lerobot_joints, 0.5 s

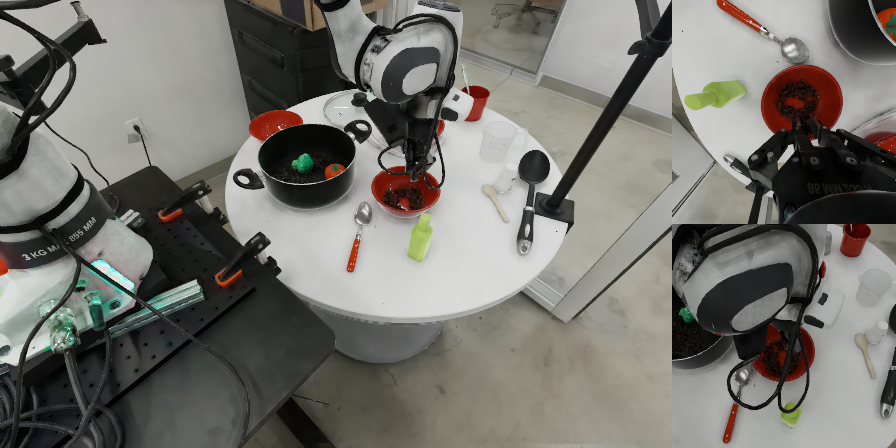R joints -18 47 2 -108 -5 156 19, 592 -157 97, 0 0 -100, 49 87 0, 23. Camera 54 -466 614, 45 48 -75, 70 -72 -4
{"j1.pos": -17.7, "j2.pos": 47.4, "j3.pos": 2.3, "j4.pos": -107.9, "j5.pos": -5.4, "j6.pos": 155.9, "j7.pos": 18.7, "grip.pos": 26}

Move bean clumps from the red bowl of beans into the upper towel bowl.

{"j1.pos": -17.8, "j2.pos": 47.7, "j3.pos": 2.3, "j4.pos": -107.7, "j5.pos": -5.3, "j6.pos": 155.7, "j7.pos": 18.5, "grip.pos": 0}
